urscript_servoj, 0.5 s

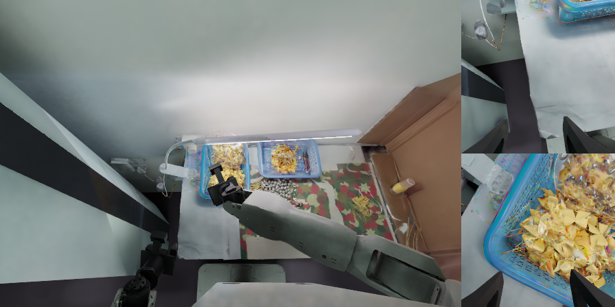R joints -19 -20 69 86 -60 -33 -40, 440 103 138, 47 26 -85, 46 -89 -2, 60. L joints -50 10 5 -113 3 23 10, 230 274 152, 63 -11 -77, -16 -99 0, 49. Torso joints -45. Base. Head 0 63. Camera 160 61 980, 45 0 -89, 1 -100 0
servoj([-0.3290, -0.3471, 1.2083, 1.5047, -1.0519, -0.5750, -0.7000]) # right
rq_move(86) # right
servoj([-0.8688, 0.1747, 0.0812, -1.9750, 0.0494, 0.4062, 0.1674]) # left
rq_move(116) # left
set_torso([-0.045])
set_base([0.000, 0.000, 0.0000])
set_head([0.0000, 1.1005])

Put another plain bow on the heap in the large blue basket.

servoj([-0.2904, -0.3923, 1.2028, 1.5755, -1.0092, -0.5853, -0.6988]) # right
rq_move(85) # right
rq_move(115) # left
set_base([0.000, 0.000, 0.0003])
set_head([0.0000, 1.1019])
